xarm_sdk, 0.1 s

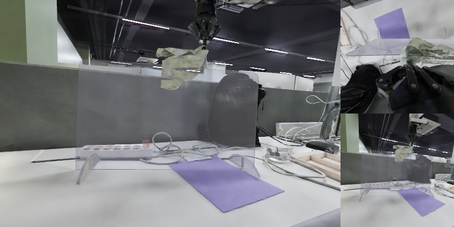R 613 -64 479, 2 -1 -100, 29 96 -1, 1. Camera 40 309 282, 91 -39 -10, -39 -92 5
arm.set_servo_cartesian([613.2, -63.8, 478.5, -179.5, 1.1, 163.4])
arm.set_gripper_position(12)

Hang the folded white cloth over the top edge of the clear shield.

arm.set_servo_cartesian([624.4, -66.3, 491.2, -179.7, 0.0, 164.3])
arm.set_gripper_position(0)
